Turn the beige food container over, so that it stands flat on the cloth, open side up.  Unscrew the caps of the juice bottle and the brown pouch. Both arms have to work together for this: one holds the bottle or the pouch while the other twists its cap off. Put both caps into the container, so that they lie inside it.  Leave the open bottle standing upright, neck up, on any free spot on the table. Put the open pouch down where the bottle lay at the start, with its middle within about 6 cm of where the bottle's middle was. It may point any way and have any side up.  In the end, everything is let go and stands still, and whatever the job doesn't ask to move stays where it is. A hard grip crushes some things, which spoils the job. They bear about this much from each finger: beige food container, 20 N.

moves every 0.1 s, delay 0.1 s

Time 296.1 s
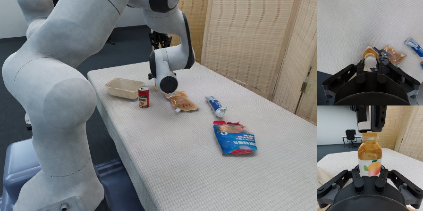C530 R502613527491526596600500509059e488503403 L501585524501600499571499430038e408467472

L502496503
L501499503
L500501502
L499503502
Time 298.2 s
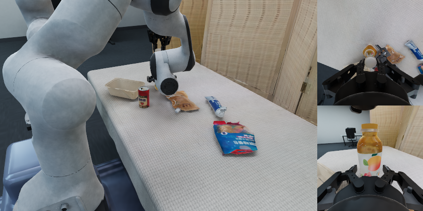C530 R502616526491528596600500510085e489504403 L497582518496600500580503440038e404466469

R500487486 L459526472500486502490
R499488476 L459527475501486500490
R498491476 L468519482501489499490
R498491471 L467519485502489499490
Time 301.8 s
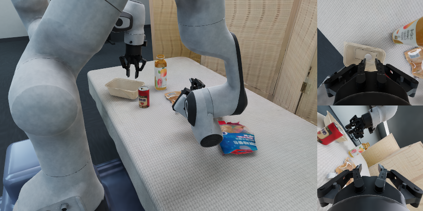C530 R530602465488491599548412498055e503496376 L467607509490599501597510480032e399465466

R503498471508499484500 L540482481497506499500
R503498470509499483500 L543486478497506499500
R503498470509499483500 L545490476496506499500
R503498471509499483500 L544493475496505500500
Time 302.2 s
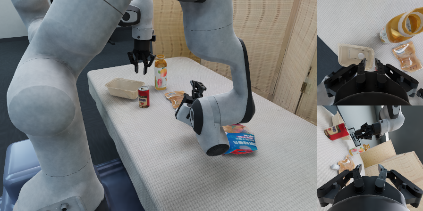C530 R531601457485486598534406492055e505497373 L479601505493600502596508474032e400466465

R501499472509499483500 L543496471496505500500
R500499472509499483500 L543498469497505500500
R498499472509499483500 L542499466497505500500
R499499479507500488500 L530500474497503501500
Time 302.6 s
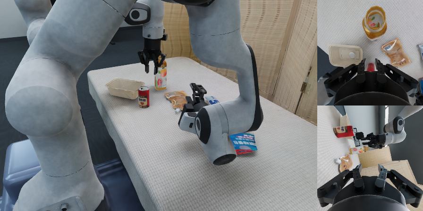C530 R531600449480482596518403486055e507499371 L492599499495600502595506468032e406466466

R498499479507500488500 L528503472497503501500
R496499478508499486500 L528505470497503501500
R494498475509499484500 L531506465497503500500
R493498472509499484500 L532510459497504500500
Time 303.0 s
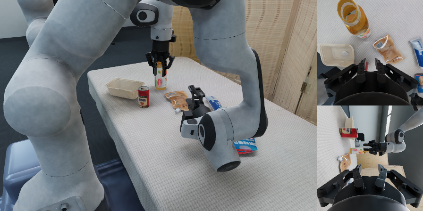C530 R529600444477480595505402480055e509500369 L501600492496600502593505464032e412467467

R493499470509499483500 L532513457497505499500
R492499470509499483500 L530516458497505499500
R492498471509499483500 L527521459498504498500
R492498471510499483500 L525524459498504498500
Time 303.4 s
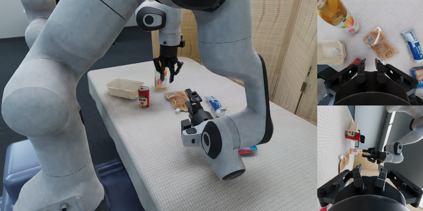C530 R526599436471478593489404474055e510501366 L509603480496600502591504459032e418469467

R492497473509499484500 L522525461498504498500
R495498480508500489500 L516519472499503498500
R498499487506501493500 L513518477500503498500
R500499493504501497500 L511516482500503498500
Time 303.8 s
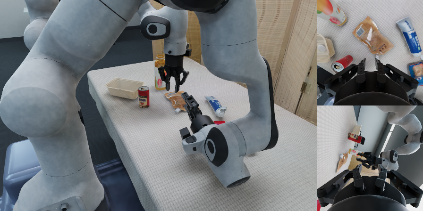C530 R524598429466476591476408467055e511501364 L514609470497600500589502455032e426472467

R501500496503500498500 L509514483500503498500
R501499497 L508513483
R501499497 L507511485
R501500497 L507509487
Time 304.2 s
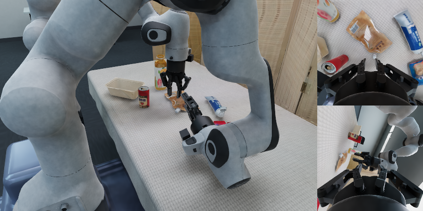C530 R524598428466475591474410466055e511501363 L516613465498600500588502453032e429474467

R500501498 L507508489500501499500
L506507490
L506507490500502498500
L506507489
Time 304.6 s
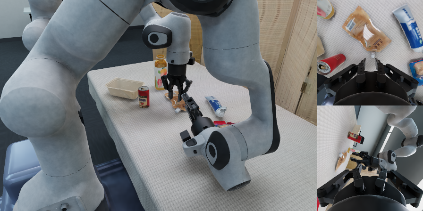C530 R524598427466474590474410464055e512502363 L517615463498600500588502452032e432475467

L505506491
L504504494
L503502496
L503501497
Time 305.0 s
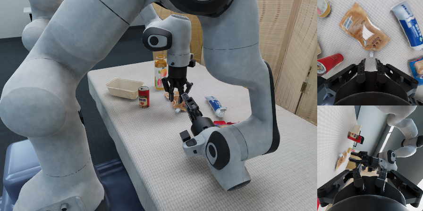C530 R524598427466474590474410464055e512503364 L518617461499600500587501451032e433475466

L503500497
L503500497
L502500498
hold
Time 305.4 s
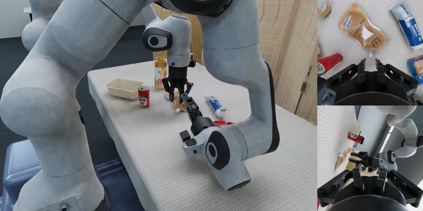C530 R524599428466474590474410464055e512503364 L518617460500600500587500451032e433476466

hold
hold
hold
hold
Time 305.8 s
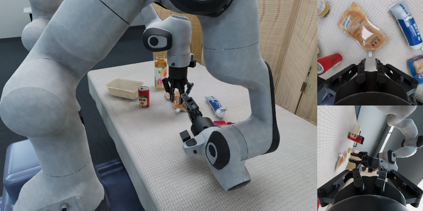C530 R524599428466474590474410464055e512503364 L518617460500600500587500451032e433476466

hold
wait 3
L500505500
L501511501500499500500
L501521502
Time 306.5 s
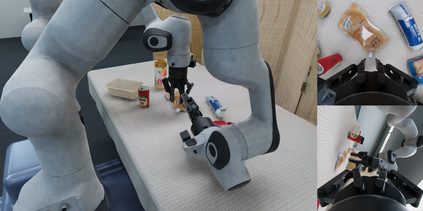C530 R524598428466474590474410464055e512502364 L518617460500600500587500451032e434476466

L501529502500498501500
L501532501
L502532500
L503525500
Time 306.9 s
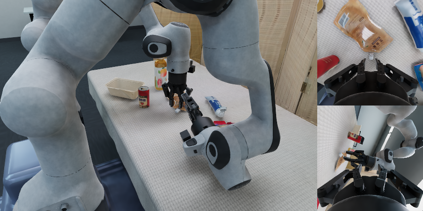C530 R524598428466474590474410464055e512502364 L518626461499600500588501452032e439479467

L503518500
L504511500
L503505500
L503502500
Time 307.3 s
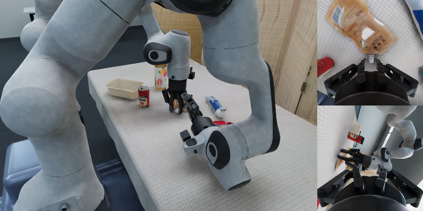C530 R524598428466474590474410464055e512502364 L518631461499600500588501452032e443482467

L502500500
hold
hold
L501500500500499499468
L501500500500499499468
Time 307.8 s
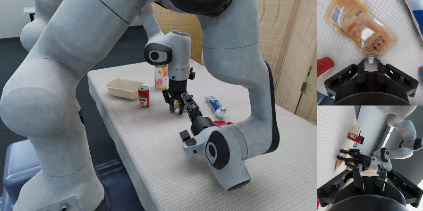C530 R524598427466474590474410464055e512502364 L519631461499600500588501453030e443482467

L500500500500499500472
L499501500500500500482
L499501500500500500485
L499501500500500500485
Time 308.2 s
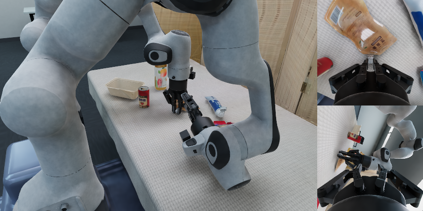C530 R524598428466474590474410464055e512502364 L519631461500600500588500453015e443482467

L499501500500500500485
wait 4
L495495501
L491488502
L483476504
L475464506500501501490
L471457508501506501490
L469455508502510502490
L471460507504516503490
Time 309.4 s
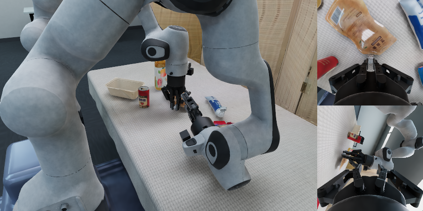C530 R524598428466474590474410464055e512502364 L517625462501600502587500451015e438479466

L474466505505521503490
L477472505507525504490
L479476505507528504490
L480478505508529504490
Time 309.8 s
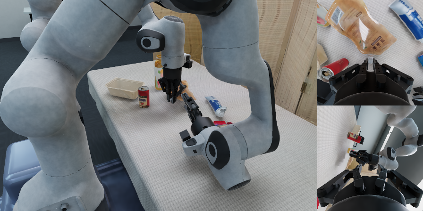C530 R524598428466474590474410464055e512502364 L513617464500600507577504436015e430474465

L481478504508529504490
L481477504508529504490
L481477503509529504490
L481476503509529504490
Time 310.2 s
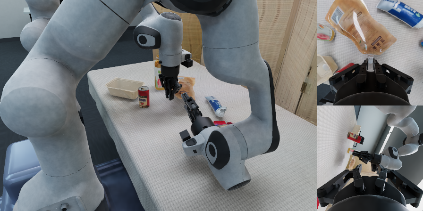C530 R524598428466474590474410464055e512502364 L511614464501599514556511418015e426472464

L481476503509529505490
L481476503509529505490
L481476504509529504490
L481476504510529504490
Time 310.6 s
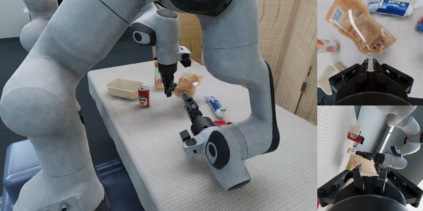C530 R524598427466474590474410465055e512502364 L509609464505598522528520406015e420470463

L480477504510529504490
R501501501 L480477504510529504490
R501501502 L480477504510529504490
R501501502 L481476505510528504490
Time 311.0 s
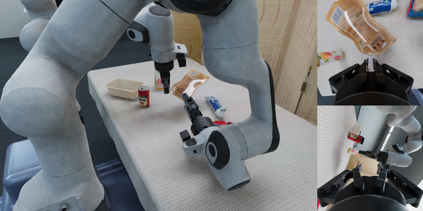C530 R524598427466474590474410465055e512502364 L507605464509596527504527404015e416468462

R501501503 L481476504510528504490
R502501504 L482477504510528504490
R502502505500499500500 L482477503511529503490
R502502505 L483479503510527503490
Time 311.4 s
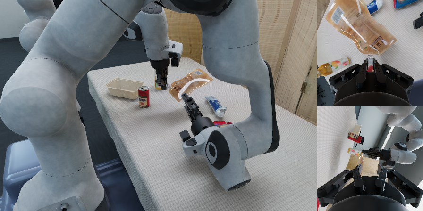C530 R524598428466474590474410465055e512502364 L505601464515594531477534409015e409467461

R502502506 L483480502509524502490
R502502506 L485482502507521502490
R503502506 L486484502507520502490
R503502506501498500500 L487485501507520502490
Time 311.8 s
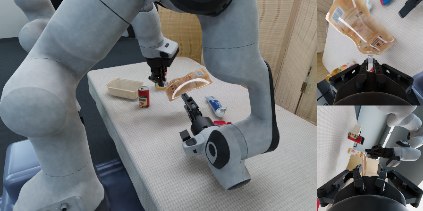C530 R523599428466475590474410465055e512502364 L503597464520592535457540419015e403466460

R503503506 L487485501506520501490
R503503506 L489488501505515501490
R502503505 L490490502503510500490
R501504504 L491492503502505500490
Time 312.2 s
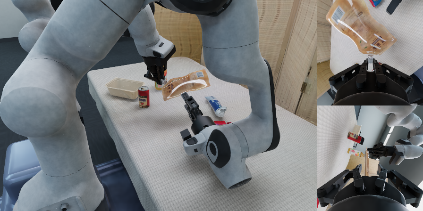C530 R524598429465474590475410465055e512502364 L502594463525590535443543430015e399465459

R501504504 L492494503502503500490
R501504503 L492495504502503500490
R501504503 L493495504
R501504501 L493495503
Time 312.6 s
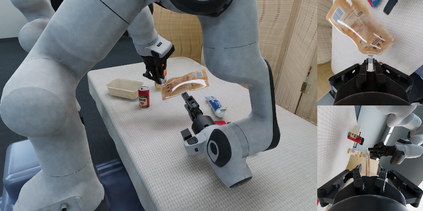C530 R524599429464474590475410464055e512503365 L501594463525590535442543431015e397465459

R501502500 L495495503
L497497502
L499499502
R500497499
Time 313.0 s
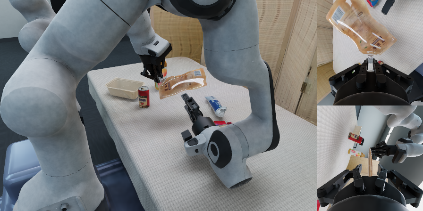C530 R524600430464474590475410464055e513504365 L499593463526590536441544433015e394465459

R500497499 L501501501
R500497499 L502502500
R500497499 L502502500
R500497499 L502502499
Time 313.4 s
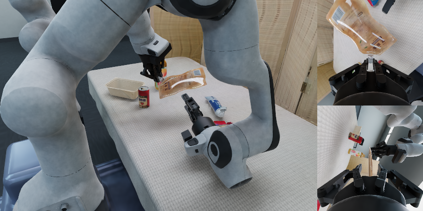C530 R524600430464474590475410464055e513504365 L499592464526589536441545433015e393465459

R500497499 L502502499
R500497499 L502502499
R500498499 L502502499
L502501499
L502501499
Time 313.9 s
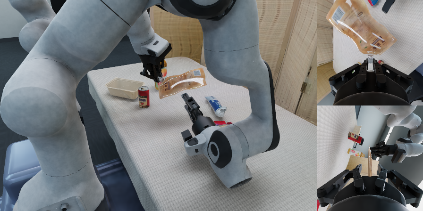C530 R524600430464474589475410464055e513504365 L499593464526589536441545433015e394465459

L502500499
L502500499
hold
hold
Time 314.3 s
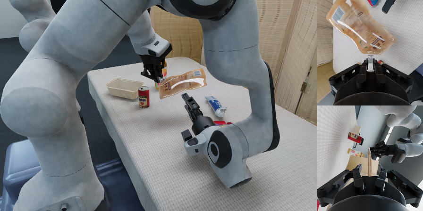C530 R524599430464474589475410464055e513504365 L500593464526590536441544433015e394465459

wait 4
R497498505
R495496510
R491494521
R487491531
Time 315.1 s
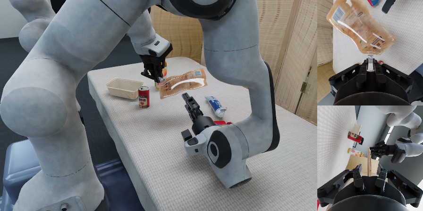C530 R524599430465473590475410463055e512504365 L500593464526590536441544432015e395465459

R483491538
R481492541
R482495538496499499500
R484496534496499499500
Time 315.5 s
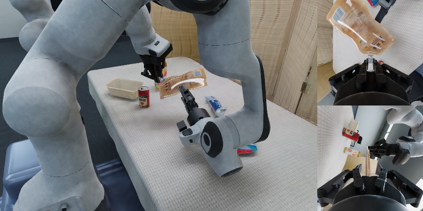C530 R521595439465470589476411461055e510502368 L500593464526590536441544432015e395465459

R488498527495500499500
R491500521495500499500
R494502515495500500500
R496504510496499500500
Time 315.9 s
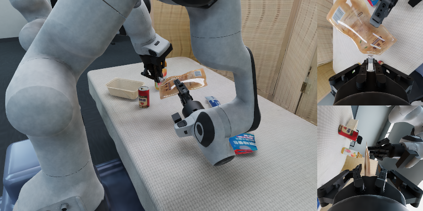C530 R518593446465471589475411461055e508499371 L500593464526590536441544432015e395465459

R497505507496499500460
R498506507496499500460
R498506506496499500460
R498506506496499500460
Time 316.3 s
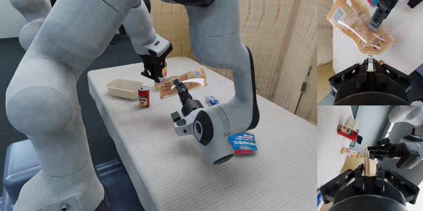C530 R517593447465471589474411461039e507499371 L500593464526590536441544432015e395465459

R497503506497499500466
R497500505498499500475
R496498504499499500484
R496498503500499500491
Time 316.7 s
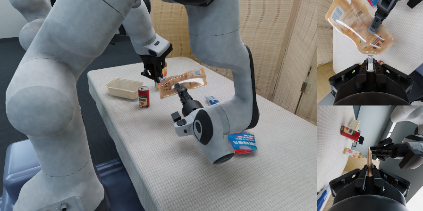C530 R518594448465474590474410464009e507499371 L500593464526590536441544432015e395465459

R496498503500499500491
R496499502501499500491
R496499502
R496498502
R497499501 L501499498
R497499501 L501499498
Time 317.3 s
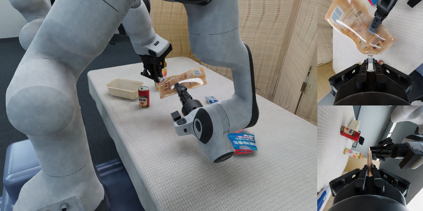C530 R517594448465475590475410465009e507498372 L499593464526590536441544432015e394465459

R497499501 L501500498493500505490
R498499501 L502500498487500510490
R498499500 L503499498482500514490
L505499497481500516490
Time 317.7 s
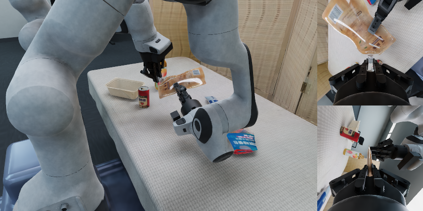C530 R517594449464474590475410464009e507498372 L498593465520594529440535428015e394465460

R501499499 L506500496480500517490
R503500497 L507501496480500518490
R503501496 L509502495480501518490
R503502496 L509503495480501519490
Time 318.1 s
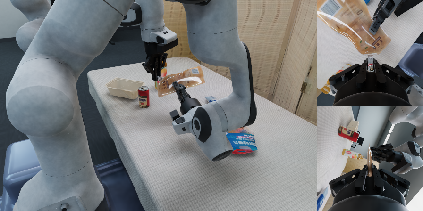C530 R516593449464474589475410464009e506498372 L497592465504600508437509423015e396465463

R503502496 L509503495480501519490
R503502496 L509503495480500519490
R503502497 L508503496480500520490
R502502497 L508504497480500520490
